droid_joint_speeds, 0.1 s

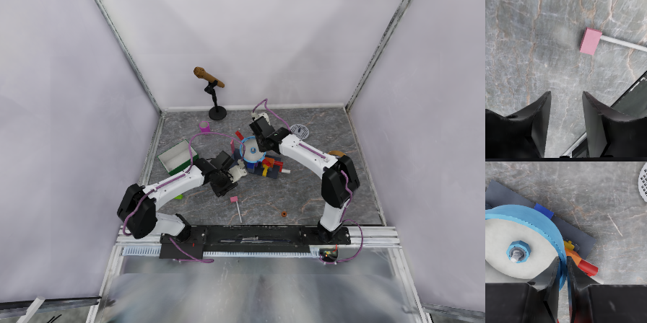R joints 40 103 87 -38 22 16, 371 -56 167, 65 7 -75, 25 -96 12, 8. L joints -42 78 52 -49 4 20, 182 138 94, 15 -24 -96, -89 -46 -2, 35. Camera -173 0 971, 50 5 -87, 1 -100 -5

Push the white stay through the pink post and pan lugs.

[0.00, 0.00, 0.00, 0.00, 0.00, 0.00, 1.00, -0.16, 0.26, 0.06, 0.04, 0.05, 0.11, 0.58]
